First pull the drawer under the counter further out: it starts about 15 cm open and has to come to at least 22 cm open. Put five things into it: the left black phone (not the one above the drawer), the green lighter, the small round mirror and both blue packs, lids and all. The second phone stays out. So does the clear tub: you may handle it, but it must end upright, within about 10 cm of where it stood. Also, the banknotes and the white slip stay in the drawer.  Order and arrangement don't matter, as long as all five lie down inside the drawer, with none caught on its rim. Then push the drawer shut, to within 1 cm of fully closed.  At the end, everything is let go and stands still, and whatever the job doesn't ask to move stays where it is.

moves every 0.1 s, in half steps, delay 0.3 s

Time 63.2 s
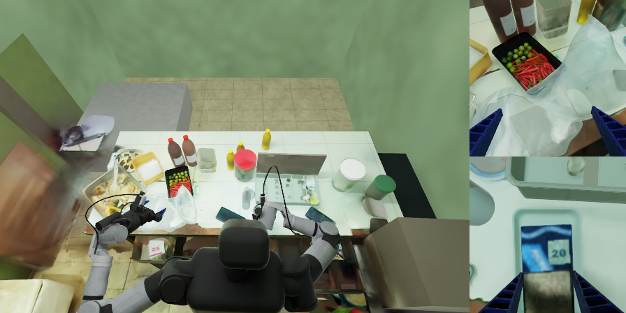C554 R537824371498593538600500504056e597757322 L400769369535559573591497459103e382732254

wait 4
R500500498
R500490496510500499490
R500480494522500501490
R500478496532498502490
R500482500536498502490
R496492508522498501490
R497498518508498502490
R498494532
R500492534506502500490
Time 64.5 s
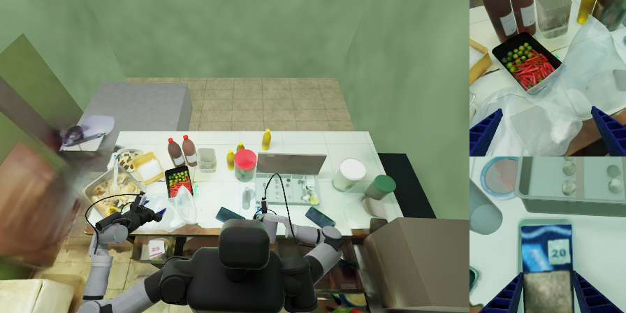C554 R537820372498582557600500504056e600759317 L400769369535559573591497459103e382732254

R500496526502502500490
R499500516496500500490
R501498510496500500514
R498494508500500500512
R498496504502500500509
